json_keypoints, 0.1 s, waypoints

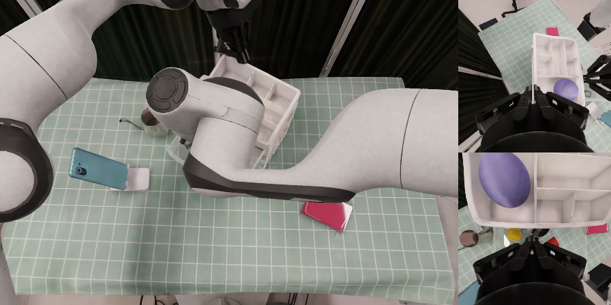R 492 -26 173, 20 -16 -97, -52 -85 3, 1. L 668 -95 261, -19 -34 -92, -85 53 -2, 5. Camera 175 -64 878, 37 0 -93, 1 -100 0
{"right": {"points": [467.7, -6.9, 289.0, 497.7, -17.2, 172.8, 486.7, -35.1, 173.4]}, "left": {"points": [691.4, -54.4, 371.6, 657.8, -88.2, 260.8, 679.1, -101.4, 261.2]}}

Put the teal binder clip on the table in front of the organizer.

{"right": {"points": [473.1, -5.7, 274.7, 504.4, -13.6, 158.7, 494.0, -30.7, 158.8]}, "left": {"points": [699.0, -49.4, 355.5, 664.4, -87.9, 246.7, 681.7, -97.9, 246.6]}}
